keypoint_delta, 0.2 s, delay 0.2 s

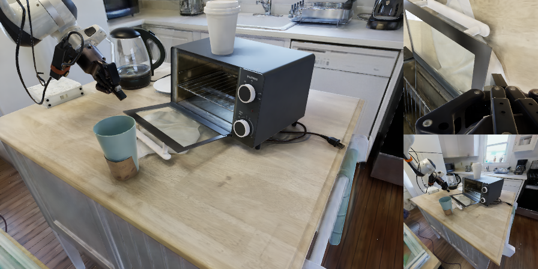R -257 318 734, 61 70 -36, -58 71 41, 0. Camera 406, -2 54 84, 100 4 0

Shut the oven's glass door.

R498534511506492497512487492
